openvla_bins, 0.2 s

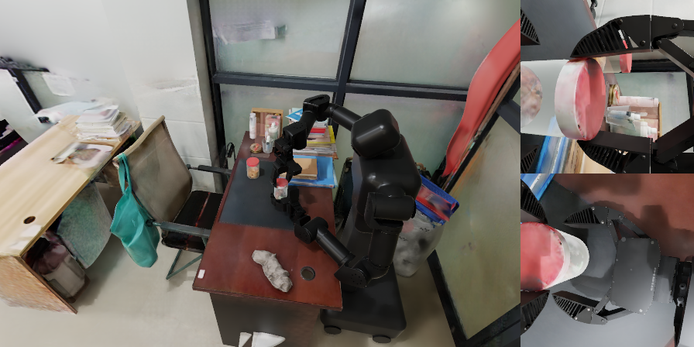R 108 54 1383, 0 76 65, -87 32 -37, 70. L 104 94 1426, -33 -47 81, 94 -22 26, 94. Camera 1041, 0 -76 -65

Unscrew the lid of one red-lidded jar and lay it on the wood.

128 131 130 128 128 128 148 127 126 131 128 128 128 255
